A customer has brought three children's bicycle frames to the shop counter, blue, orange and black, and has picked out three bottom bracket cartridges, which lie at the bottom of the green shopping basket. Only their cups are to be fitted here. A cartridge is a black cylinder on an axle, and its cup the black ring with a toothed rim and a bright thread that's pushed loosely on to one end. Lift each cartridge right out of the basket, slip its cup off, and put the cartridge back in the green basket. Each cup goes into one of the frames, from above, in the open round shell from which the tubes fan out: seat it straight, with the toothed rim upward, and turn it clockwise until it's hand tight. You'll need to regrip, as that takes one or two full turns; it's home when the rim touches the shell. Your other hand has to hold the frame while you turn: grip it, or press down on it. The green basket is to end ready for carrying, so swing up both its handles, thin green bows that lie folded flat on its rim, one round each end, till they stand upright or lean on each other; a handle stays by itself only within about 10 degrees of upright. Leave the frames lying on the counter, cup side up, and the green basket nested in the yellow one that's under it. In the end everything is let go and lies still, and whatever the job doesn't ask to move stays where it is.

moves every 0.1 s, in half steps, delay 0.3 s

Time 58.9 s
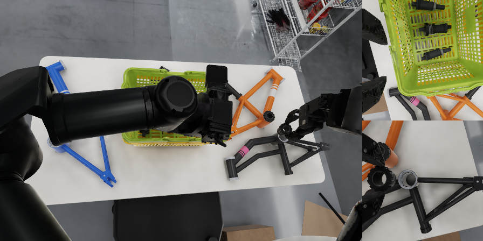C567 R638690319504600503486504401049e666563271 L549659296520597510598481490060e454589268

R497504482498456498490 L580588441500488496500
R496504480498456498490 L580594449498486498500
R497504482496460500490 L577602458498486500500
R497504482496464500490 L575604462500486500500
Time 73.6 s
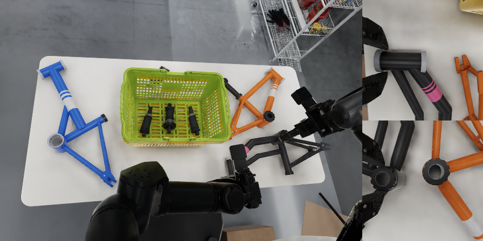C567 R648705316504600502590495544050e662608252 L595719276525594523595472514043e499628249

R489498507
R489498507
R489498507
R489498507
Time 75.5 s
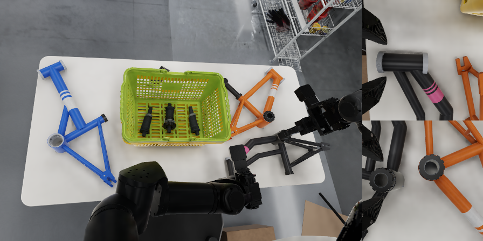C567 R647703318502600503593497536069e662606253 L594718274524594522595472514062e497628249

R493510509527454536500 L469420509500518500500e445482516
R480512498529456538500e544454446 L463418515498522498500
R469506494531460536500 L457420518498524500500
R438476501529474532494 L456418524500526500500
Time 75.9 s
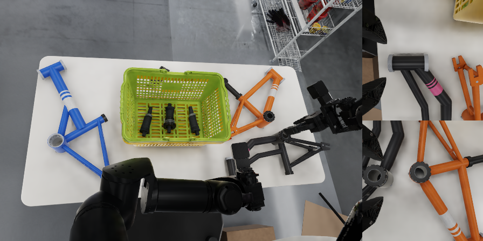C567 R646697324482597516584506555069e673595248 L590706273525595520596473508064e489626251

R416456499522486528494 L458418523500528500500
R396434502516494521492 L452420528502528500500
R396428500507502515495 L452420528504530498500
R389422497501506512493 L450422528506528498500
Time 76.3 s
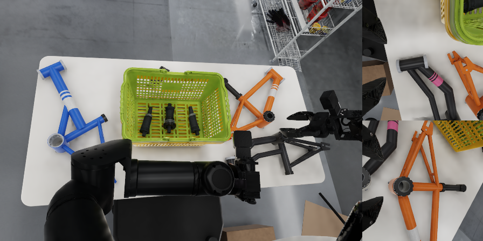C567 R638694327455584530566509574068e679589240 L582691273528595511596473491064e478619258

R387424497499508508495 L448424530506526498500
R383424497497510508493 L448426532508526499500
R382424500495512508495 L445428535512526499500
R377430498493512507493 L443430535516524499500
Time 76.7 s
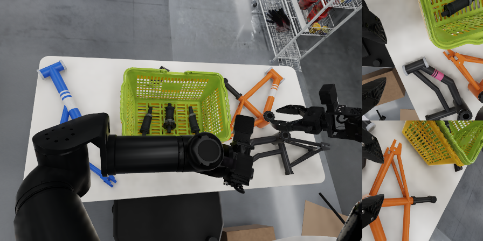C567 R618680328449578536568511573060e680585239 L572676275531595505592472471064e468608264

R376432500492514505495e457568540 L439434535516522501500
R372440500490516505495e438586551 L437438537518518503500
R368446501490516505500 L437442541522516502500
R368464503488518501500 L435446541524516502500
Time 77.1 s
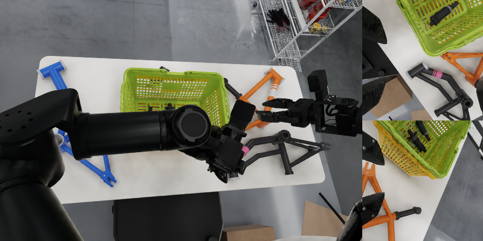C567 R597667328451578538575516564053e676590244 L561664280532595506585474453064e458596267

R366482503486520499500 L431450546526514504500
R365512497482520499500 L430454548529512506500
R369534495480522500500 L430456548529512506500
R381564494478524498500 L430458550529512508500
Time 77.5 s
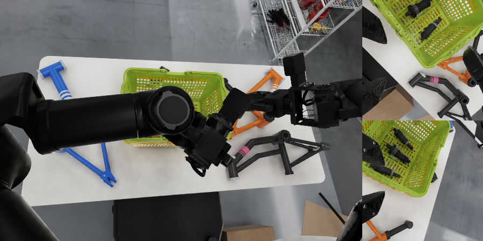C567 R572658330457581540584520550050e660606256 L548654286531594515578483440064e448586264

R391582491476526498500 L430460554529512508500
R411602491476528496500 L434464552527512508500
R425612490476530498500 L436466551527510508500
R443614489478528498500 L445470545523510506500
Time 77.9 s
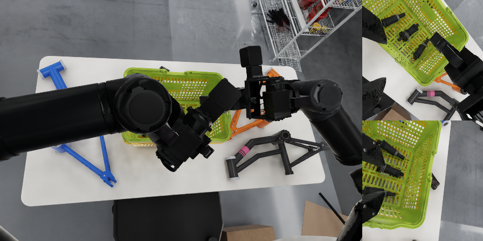C567 R548665331465587536592524531050e638616265 L534646294529591529572499431064e440579258

R455612488480526498500 L453472540519508507500
R467590489484520499500 L465478533514506505500
R477570486486514501500 L474482526510506503500
R487538489492508501500e489496507 L485490513506504502500
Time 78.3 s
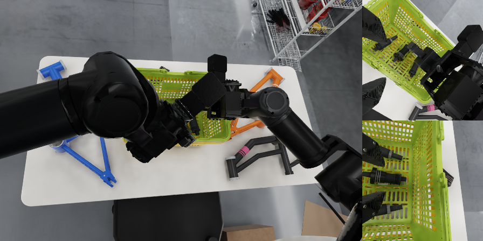C567 R535686333474592530597525507050e620622265 L523641303527587541567513427064e434575251

R491514491e501494508 L495492508
R494500495 L500496502
R496500494 L500496502
R495502492 L500496502
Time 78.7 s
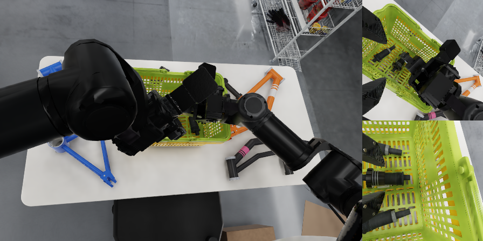C567 R532697332477594526597525495050e613623265 L518639307527585544564519425064e432573248

R495502492 L500496504
R496502494
R496502494
R498502496
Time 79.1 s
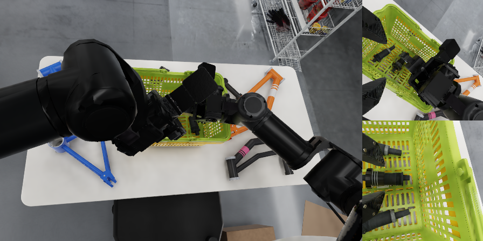C567 R532697332477594526597525496050e613623265 L518639307527585545564519425064e432573248

hold
hold
hold
R496516502
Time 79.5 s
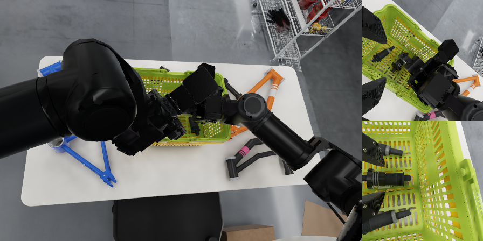C567 R531697331477594526597525496050e613623265 L518639307527585545564519425064e432573248

R493532507498500502500
R491550511
R489558517498502500500
R489556515
R493550515e470480523
R497536512502502498491e478480522
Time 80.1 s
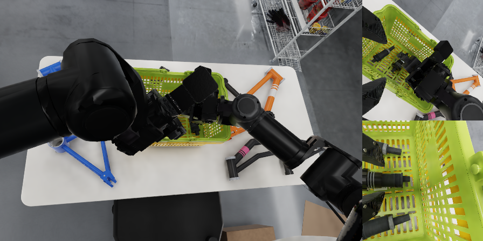C567 R529704333475594525596527496050e610622267 L518638307527585545564519425064e432573248

R501526512502500496491
R500512506500500498493
R500502506
R502498504
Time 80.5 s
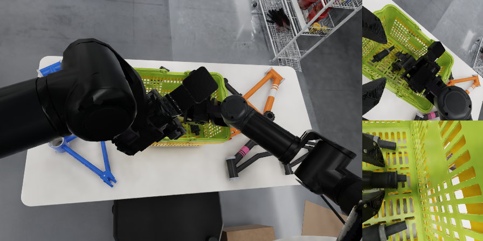C567 R527713335475594525596527494046e605619270 L518638307527585545564519425064e432573248

hold
hold
hold
R500498502502500500478
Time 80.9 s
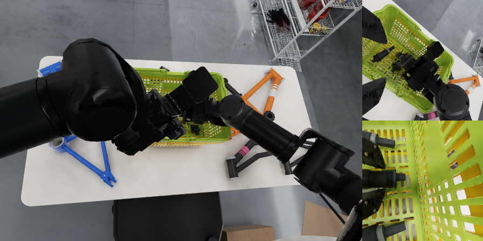C567 R527714335476594524596526494042e603618270 L518638307527585545564519425064e432573248

R500498502500500500478
R507476493500500500482 L498502506508502503500
R515452487500500498487 L495502512515504507500
R501414488495502508487 L495506514521508512500
R483384489487504517487e547490512 L492510521527510516500
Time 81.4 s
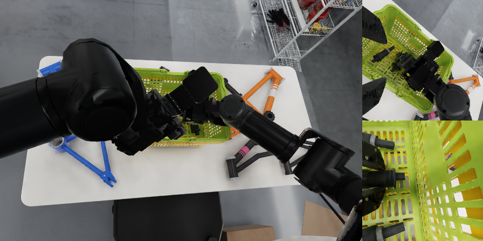C567 R527713335476594525596526494033e604619270 L518638308527585546563520425064e432573248

R470368502480506524490e528476526 L491512519534514519500
R465364515476508524490 L489512515536516521500
R458362525472512526490 L489512509534516523500
R452362528470516525490 L488510505532514523500
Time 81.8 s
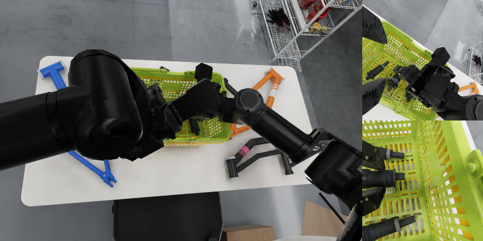C567 R528697331471594517595531490033e612618271 L516638313522577560557540428064e431574247

R456374528469518519490 L492508501528512522500
R456382526469518517490e473446544 L494508496524512518500
R465408519475514512490e485448539 L498508494517510515500
R481434518484510503490 L495508492511506511500
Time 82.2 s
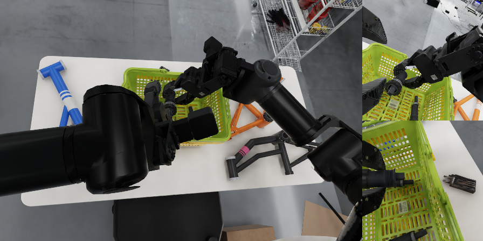C567 R520672333458591499587541473033e610612277 L513639317517562576541566437064e431578245

R491470509492506501490 L500506494504502506500
R492486503 L504504494
R496494502 L505506494
R496494502 L504502496
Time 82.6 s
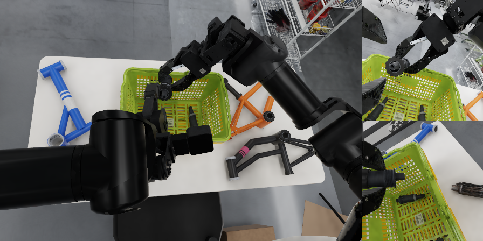C567 R515656336452587489582540459033e606604283 L511639318515554583531577444064e431580245

R498494502 L504502496
R496494502 L504502496
R496494500 L502502498
R498496500
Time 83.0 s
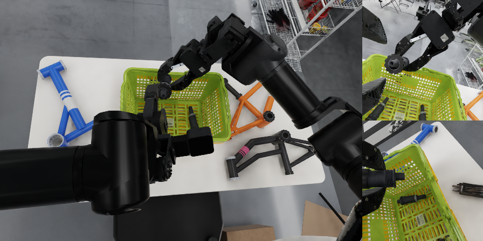C567 R514655337451587489581540458033e605604283 L511639318515554583531577444064e432580245

hold
hold
hold
L503510508
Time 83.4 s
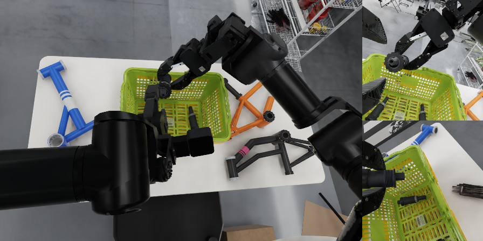C567 R514655337451586489581541458033e605604283 L512639317515554583531577444064e432580245

L505518518
L506526528502500500500
L509528531
L506528530
L506522530
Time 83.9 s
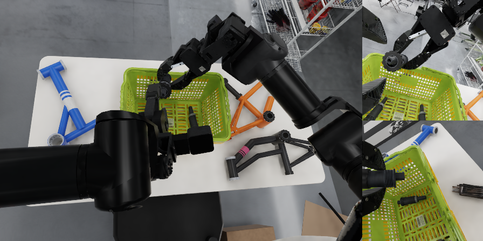C567 R514655337451586489581541458033e605604283 L512641320516554583531577444064e432581246

L504514524500500500492
L503510518500500500492
L501504510500500500493
L500500506
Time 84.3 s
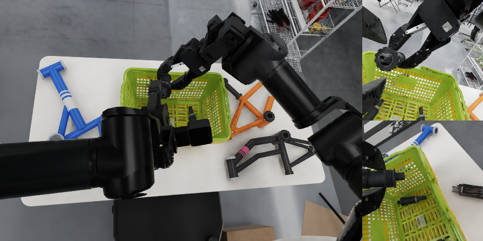C567 R514655337451586489581541458033e605604283 L514646325516554583531577444063e434583248

L500498504
L500498504
L498498504
hold
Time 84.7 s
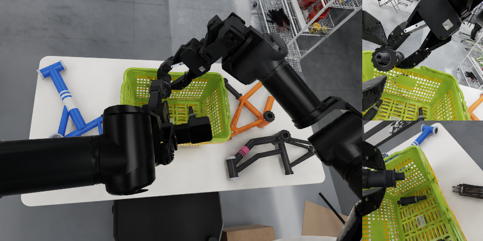C567 R514655337451586489581541458033e605604283 L514647326516554583531577444056e435583249

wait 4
L498500502
L496500504
L496498504500500500478
Re517480515 L496498502500500500478
R500502502e520472518 L498496494500500500482
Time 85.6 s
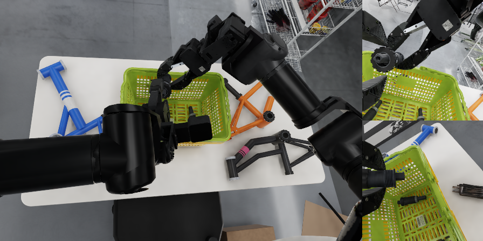C567 R514655337451586489581541458033e606604283 L514647327516554583531577444056e435583249

R502502506 L497490488502500500485
R503508512 L494482474500500500485
R505512518 L493476462500500500485
R506516522e497470516 L492468450
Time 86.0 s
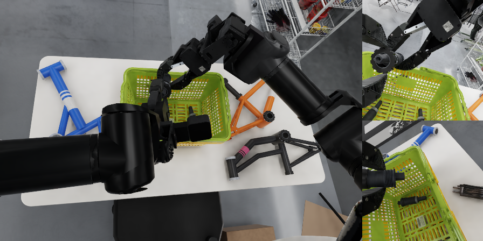C567 R514654337451586489581541458033e607601285 L514647327516554583531577444050e434583249

R506516524e493466519 L491466443
R515524515506500496490 L490474455
R518530505510500495490 L488482471498498500490
R519544486516496495490 L459498487486490497490
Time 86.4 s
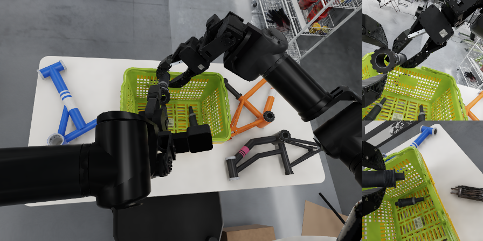C567 R514656339450586489581542459033e606599286 L512642319516554583531577444050e432581246

R522556480519494492490 L433510495473484494490
R528570472521492488490 L398518510467474495490
R527576468523492488490 L385524517463468495490
R529582468523490486490 L379534518461466495490
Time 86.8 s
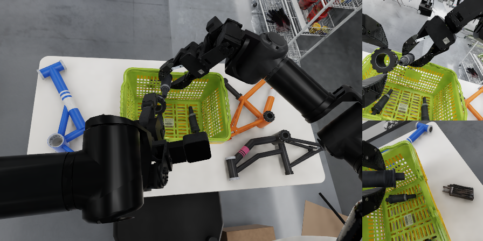C567 R517662340454589497584542465033e610600286 L508641312515561578534571438050e429577241

R529586466523490484490 L381538516461466495490
R526584470521490486490 L384546507463468495490
R526584472519490486490 L388550503465468495490
R528584478517492487490 L389560491465470495490
